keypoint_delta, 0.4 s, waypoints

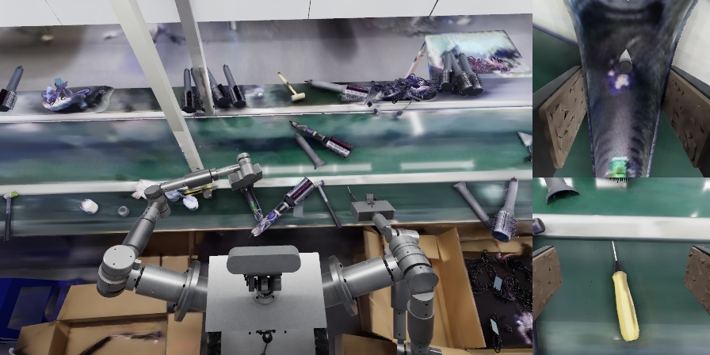R 417 1162 509, -3 63 77, 100 -1 5, 78. L -104 1259 603, -2 100 3, 90 1 43, 44. Camera 1287, -1 89 46, 100 1 0

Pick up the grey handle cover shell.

R500500500500500500500500500 L493495515492500505501499509
